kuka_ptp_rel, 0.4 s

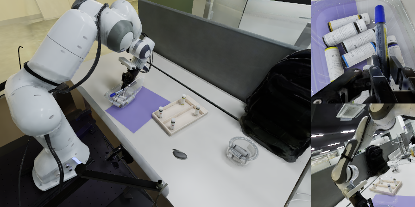R joints 0 51 27 -94 -3 104 27, 441 261 63, -65 3 -76, 4 100 1, 16. Camera 43 -510 753, 47 54 -70, 75 -66 0

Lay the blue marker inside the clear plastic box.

PTP_REL {A1 0.07, A2 0.08, A3 0.03, A4 0.13, A5 -0.23, A6 -0.20, A7 -0.11}
GRIP(33.8)
